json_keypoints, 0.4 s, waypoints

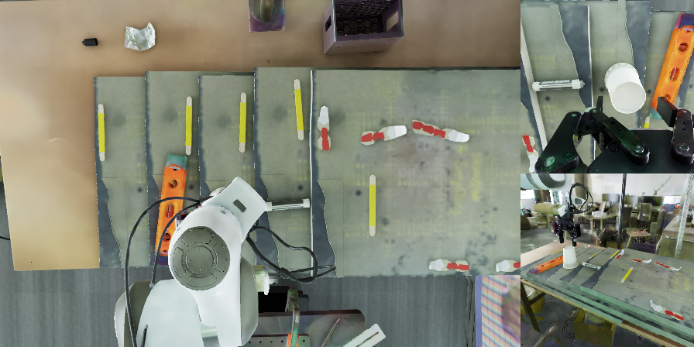R 483 70 182, 0 0 -100, -2 100 0, 74. Camera 614 9 1046, -6 -1 -100, 2 -100 1
{"arm": {"points": [483.3, 70.4, 302.1, 483.8, 23.2, 182.2, 482.1, 117.1, 182.0]}}

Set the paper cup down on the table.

{"arm": {"points": [486.0, 71.6, 278.2, 486.4, 26.3, 158.2, 484.8, 116.3, 158.1]}}
